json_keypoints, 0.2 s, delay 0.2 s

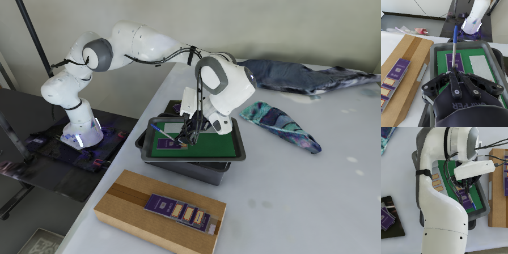R 570 -121 158, -63 -16 -76, -24 97 0, 7. Camera 805 -671 714, -25 73 -64, 95 32 0
{"arm": {"points": [645.5, -102.2, 249.0, 573.4, -134.3, 157.6, 566.8, -107.9, 157.6]}}

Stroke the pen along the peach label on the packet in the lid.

{"arm": {"points": [640.5, -87.3, 247.9, 567.4, -115.8, 156.5, 562.5, -96.0, 156.5]}}
